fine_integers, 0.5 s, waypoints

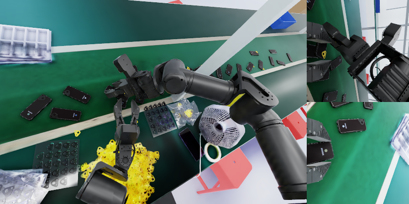R 604 -1 59, 42 34 -84, 55 -84 -6, 50. L 499 -26 121, 90 -36 -24, -37 -93 0, 42. Camera 297 162 691, 26 -46 -85, -38 -86 34
60414,-60,5916,-27148,-7815,-7680,4996,49883,-2649,12134,22677,-4363,17665,4218

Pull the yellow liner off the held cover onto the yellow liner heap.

58894,642,6929,-27694,-6366,-7536,744,50038,-2697,12049,22636,-4515,17543,4232
